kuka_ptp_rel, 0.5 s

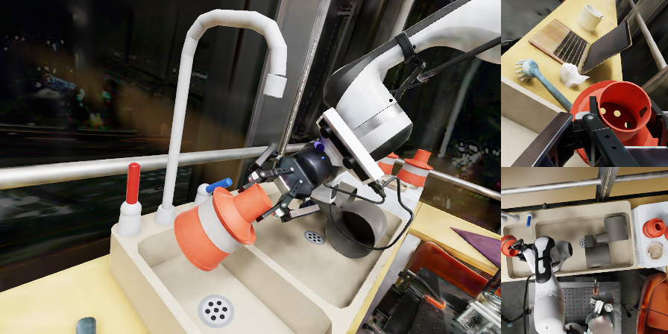R joints 0 23 9 -122 83 111 2, 527 315 253, -4 95 -30, 80 21 56, 46. Camera 313 576 428, 64 -69 -34, -66 -72 23

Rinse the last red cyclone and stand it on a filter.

PTP_REL {A1 -4.47, A2 5.34, A3 1.24, A4 1.34, A5 2.48, A6 -9.95, A7 -54.52}
GRIP(5.6)
